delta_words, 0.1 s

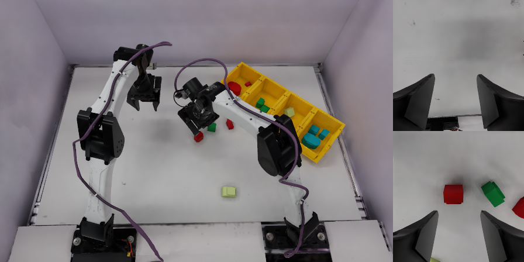R 23 874 529, -20 94 27, 75 -3 66, 58. L -173 821 585, 4 98 18, 100 -3 -4, 60. Camera 952, 1 86 51, 100 -1 0

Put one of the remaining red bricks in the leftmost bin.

R left 4 down 6 near 9 tipnear 2 tipleft 1 L up 3 away 1 tipaway 1 open 1
